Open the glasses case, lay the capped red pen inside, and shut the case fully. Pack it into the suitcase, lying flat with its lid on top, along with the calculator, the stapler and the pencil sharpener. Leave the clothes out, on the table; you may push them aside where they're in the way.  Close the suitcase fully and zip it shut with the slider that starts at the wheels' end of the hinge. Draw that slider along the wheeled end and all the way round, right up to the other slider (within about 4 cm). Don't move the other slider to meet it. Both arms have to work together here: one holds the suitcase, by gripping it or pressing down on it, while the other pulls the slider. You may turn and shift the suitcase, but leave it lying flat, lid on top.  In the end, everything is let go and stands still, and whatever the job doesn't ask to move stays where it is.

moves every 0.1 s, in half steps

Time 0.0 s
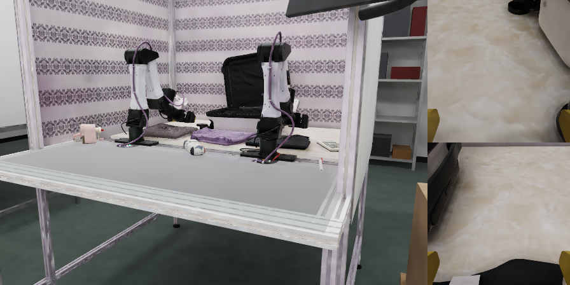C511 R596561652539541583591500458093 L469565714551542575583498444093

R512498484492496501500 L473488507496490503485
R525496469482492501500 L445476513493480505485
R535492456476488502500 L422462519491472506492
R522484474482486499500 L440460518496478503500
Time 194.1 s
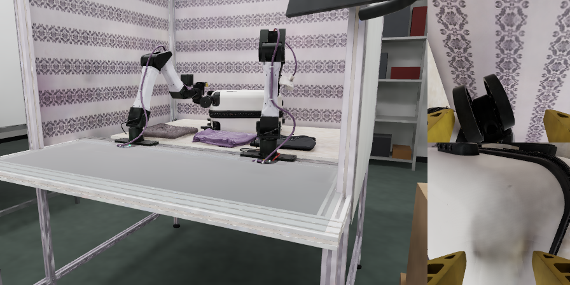C511 R572528677499572569500569428050 L496530753555506583502400506069

L525514516492504501500
L519514507492504501500
L517516505492504501500
L517516505492504501500
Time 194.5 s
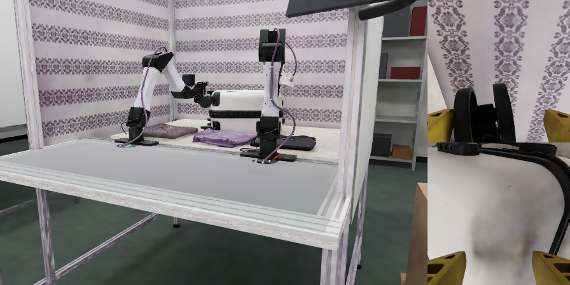C511 R572528677499572569500569428050 L497530756555506583501400506069

L520518509492504501500
L520518509492504501500
L519520507492504501500
L516520501492504501500
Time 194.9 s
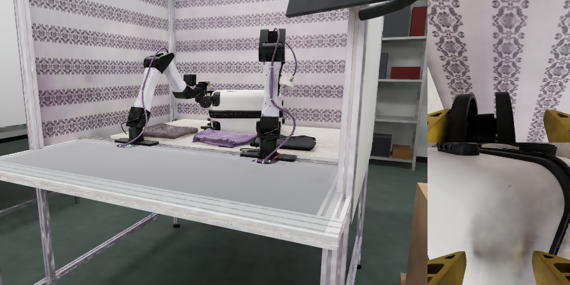C511 R572528677499572569500569428050 L499530758555505583501400505069

L514520498490504502500
L511520494490504502500
L511520494490504502500
L511520494492504501500
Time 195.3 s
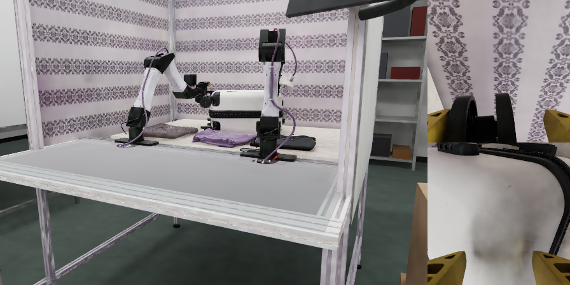C511 R572528677499572569500569428050 L499530759555505583501400505069

L511520494492504501500
L509518494492504501500
L506514497492502501500
L504508497
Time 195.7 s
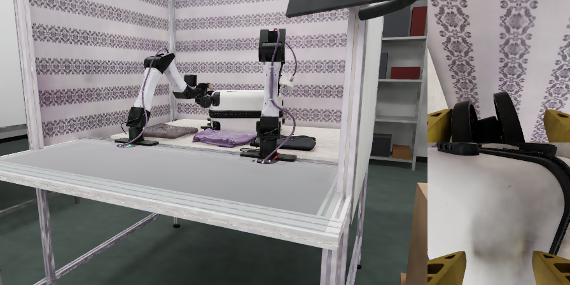C511 R572528677499572569500569428050 L499532759555508583502400509069

L504504497
hold
L504498497
L502498498
L502498498
hold
L502498498
hold
L502498498
hold
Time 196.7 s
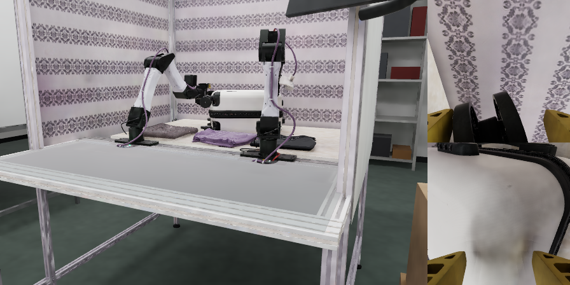C511 R572528677499572569500569428050 L499533759555509583502401510069

L502498498502500500460
L502498498502500500460
L502496498502500498460
L502496498502500498460
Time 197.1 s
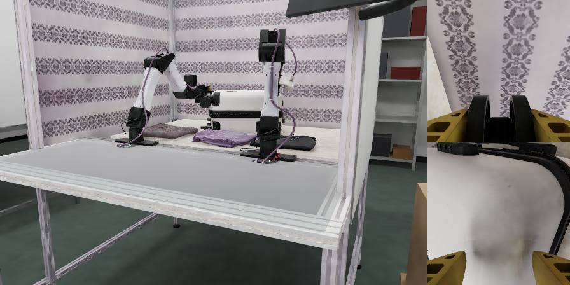C511 R572528677499572569500569428050 L499533759555510583502401510043

L502496498502500498460
L502496498502500498460
L502496498
L502496498
L502496498
L502496498
L502496500
L502496500
L502496498
hold
L502496500
hold
L502496498
L502496498
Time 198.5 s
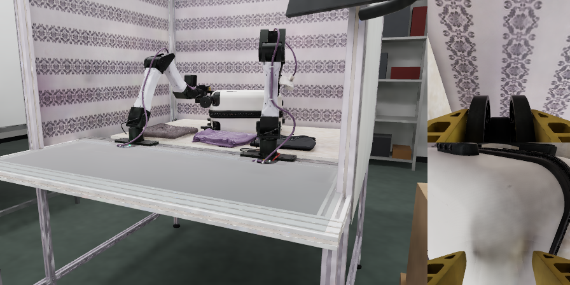C511 R572528677499572569500569428050 L499533759555510583502401510043

hold
R501502506 L500498498
R502502512 L498500498
R505500519502498500500 L495500495500496500490
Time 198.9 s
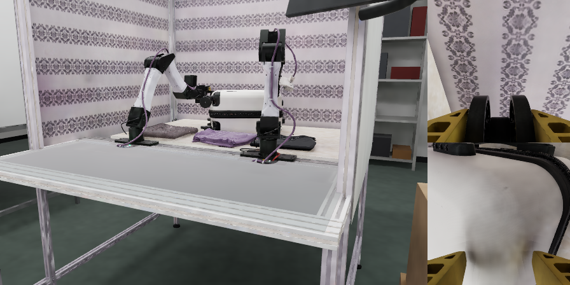C511 R572529677499573568500568427050 L499533759555509583502400509043

R508492525504496499500 L490500491500494500490
R509492527504494497500 L486502488500492500490
R510492527504494497500 L483502485498492500490
R512492524504492497500 L483502481496490501490
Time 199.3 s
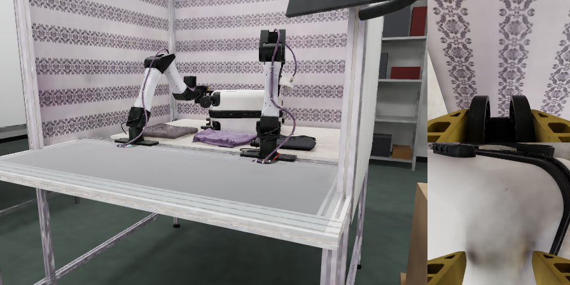C511 R572529679498573568501568427050 L497533759551506586501400506043

R514492522504492499500 L484502476492490501490
R515492520504492499500 L483504472490492502490
R515492520504492497500 L485504468490492502490
R515492518504492497500 L486504466490494502490
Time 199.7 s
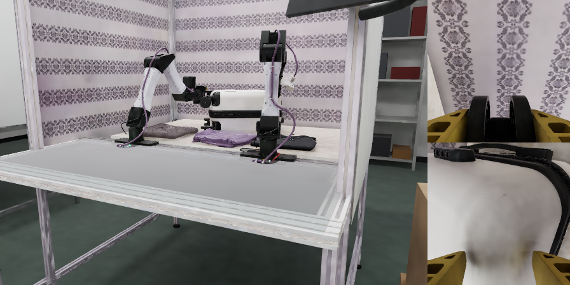C511 R573530682496573568503568427050 L494532758546504589501400504043

R515492516502492498500 L488504463488494502490
R512492514502492500500 L492504461488496502490
R512492514502492500500 L493506461488496502490
R510492513502492500500 L495504460488498502490
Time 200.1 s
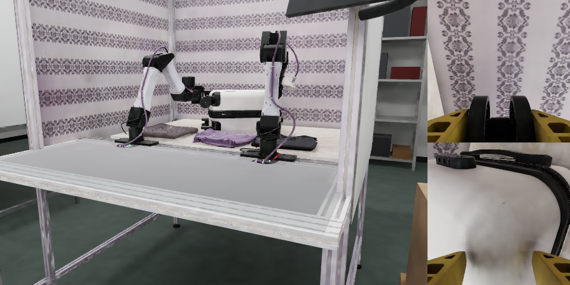C511 R575530684494572569506569428050 L490532756539504592500400505043

R510492513502492500500 L497504458490498504490
R510492513500492500500 L499504458490498504490
R510492513500492500500 L501504457490500504490
R510492513500492500500 L503502457490500504490
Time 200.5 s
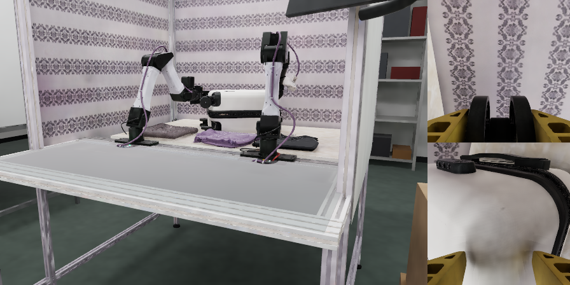C511 R576530686492573568507569428050 L487532754534504594499400505043

R510492514502492500500 L505504455490500504490
R510492514502490500500 L505502455490500504490
R509492515502490500500 L507504454490500504490
R509492517502490500500 L507502454490500504490
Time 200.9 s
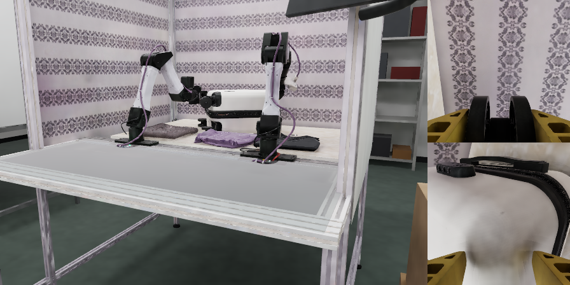C511 R577530687490573568509568428050 L485532751528505596499400505043

R509492517502490500500 L509502454490500504490
R509494519504490499500 L509502454490502504490
R507494519504490499500 L511502454490502504490
R508494521504490499500 L511502454490502504490
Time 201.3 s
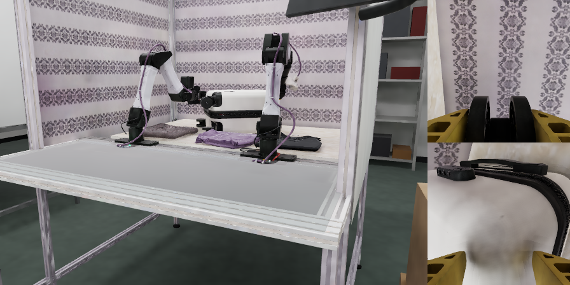C511 R578530689488573567511568428050 L482532749523505597499400505043

R508494521504490499500 L513502453492502503490
R508494521504490499500 L515502453492502503490
R508494521504490499500 L515502453492504503490
R506494523504490499500 L517502453492504503490
